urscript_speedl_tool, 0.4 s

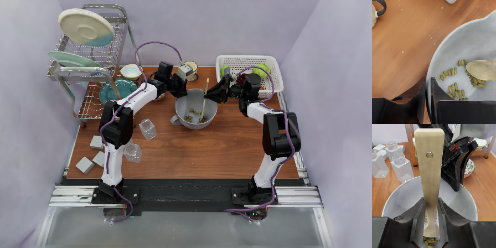R 101 744 566, -99 0 14, 14 5 99, 17. L 4 836 645, 69 59 43, 60 -13 -79, 5. Camera 965, 1 88 48, 100 -1 0

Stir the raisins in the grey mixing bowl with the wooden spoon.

speedl(in_tool([-0.003, -0.025, 0.120, 0.02, 0.01, -0.30]), a=5) # right
rq_move(255) # right
speedl(in_tool([0.000, 0.000, 0.000, 0.00, 0.00, 0.00]), a=5) # left
rq_move(255) # left
